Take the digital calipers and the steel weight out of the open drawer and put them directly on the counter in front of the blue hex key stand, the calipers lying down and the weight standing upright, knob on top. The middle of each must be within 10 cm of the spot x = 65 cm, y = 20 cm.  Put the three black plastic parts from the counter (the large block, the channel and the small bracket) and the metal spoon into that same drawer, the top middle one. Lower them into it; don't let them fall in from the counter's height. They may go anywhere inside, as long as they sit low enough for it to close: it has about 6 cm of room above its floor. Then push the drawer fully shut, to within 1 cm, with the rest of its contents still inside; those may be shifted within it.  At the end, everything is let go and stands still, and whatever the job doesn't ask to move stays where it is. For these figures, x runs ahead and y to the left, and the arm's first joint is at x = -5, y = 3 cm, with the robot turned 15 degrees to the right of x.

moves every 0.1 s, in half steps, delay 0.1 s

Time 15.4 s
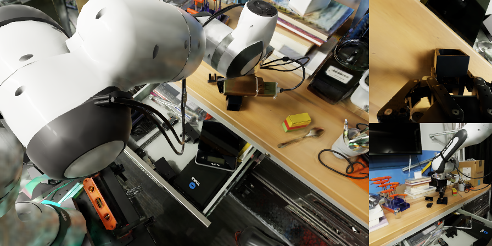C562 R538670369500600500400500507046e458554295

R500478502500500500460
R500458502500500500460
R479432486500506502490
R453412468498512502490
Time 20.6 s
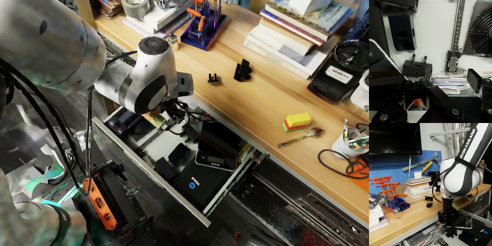C562 R481682360503600502427501568063e432536290

R498524553495506507500
R504520530495504507500
R505516517495502505500
R504512511495502505500
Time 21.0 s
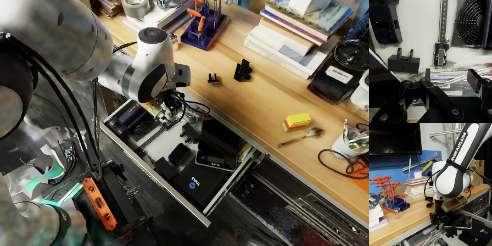C562 R479684367502600502429500570063e435538294

R504512509495500505500
R504510509495500505500
R502510510
R502508510
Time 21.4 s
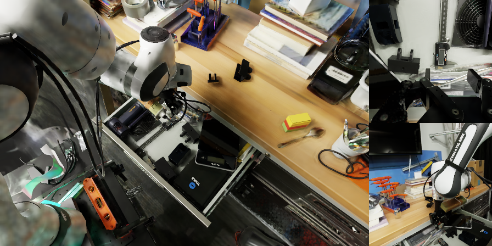C562 R480684368501600501429500571063e436539295

R499506506
R497502505
hold
R498498498
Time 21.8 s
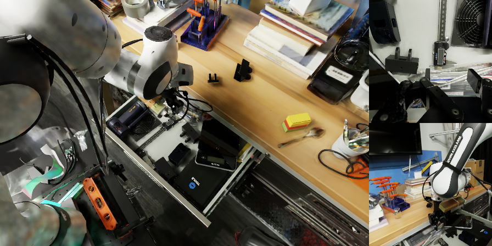C562 R480686369499600500429500571063e437540296

R498496498
R500496498
R500496498
R500496498
R500496498
R500496498
R500496498
R499518496
R499538496
R499576496
R500610498
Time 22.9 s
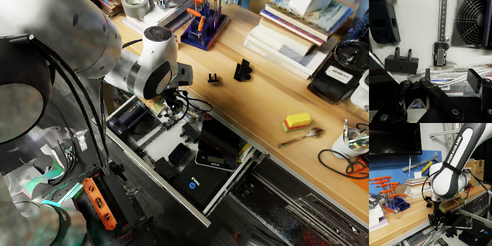C562 R480687368500600499429500570063e438541297

R501624504
R501624508
R505606513
R509588517
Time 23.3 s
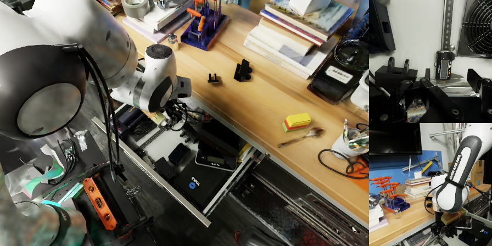C562 R478702366499600498429501570063e444548302

R511566516
R511548514506502497500
R511532514506502497500
R510522512
